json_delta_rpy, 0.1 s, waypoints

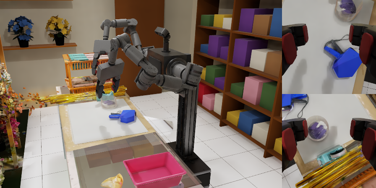R 520 -274 266, 25 44 -86, 86 -50 0, 106. L 551 35 211, 3 -52 -85, -96 -24 11, 106. Base. Head 0 50. Camera 909 1748 832, -32 -88 -34, -94 34 0

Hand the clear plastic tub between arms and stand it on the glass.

{"right": {"position": {"x": 0.6, "y": -0.1, "z": -0.2}, "rotation": {"roll": 0.4, "pitch": -0.7, "yaw": 0.0}}, "left": {"position": {"x": 15.4, "y": -2.8, "z": 9.7}, "rotation": {"roll": -2.3, "pitch": 1.0, "yaw": 3.5}}, "base": {"forward": 0.0, "left": 0.1, "turn_left": 0.0}, "head": {"pan": 0.0, "tilt": -0.1}}
